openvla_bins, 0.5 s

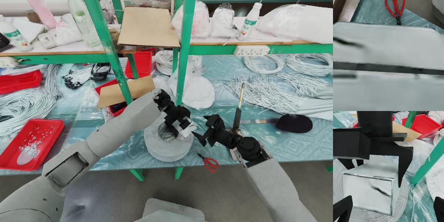R 151 65 605, -61 -31 73, 65 -72 23, 89. L 84 70 702, 50 60 62, -74 67 -4, 83. Base. Head 12 54. Camera 885, 0 -58 -81

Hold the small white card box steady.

105 137 142 128 129 129 253 129 124 129 130 127 128 228 128 128 128 128 128
